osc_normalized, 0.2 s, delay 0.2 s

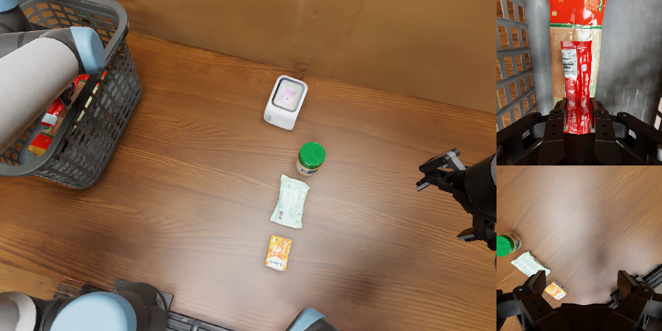R 325 -246 325, -3 1 -100, -67 -74 1, 85. L 435 596 131, -9 9 -99, -4 -100 -9, 25. Camera 141 24 820, 33 9 -94, 26 -97 0

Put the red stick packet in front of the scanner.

[0.000, 0.000, 0.000, 0.000, 0.000, 0.000, -1.00, -0.020, -0.078, 0.337, 0.000, 0.000, 0.000, 1.00]
